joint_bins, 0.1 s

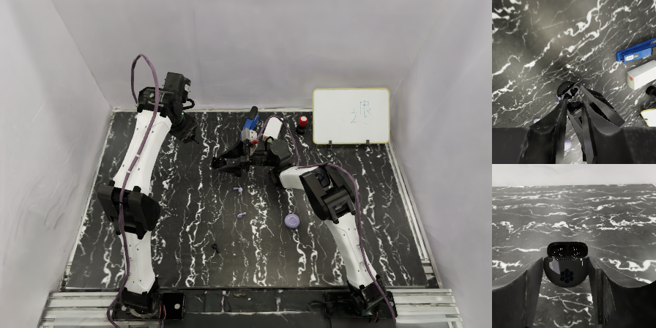R joints 28 144 89 68 -61 12, 437 102 110, 0 99 11, 100 0 0, 49. L joints -13 120 132 -79 -11 -68, 454 197 233, 43 9 -90, 77 -55 32, 16. Camera -123 31 975, 53 -1 -84, -1 -100 0

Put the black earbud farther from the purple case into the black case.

128 128 128 128 128 128 108 128 124 113 138 128 121 30
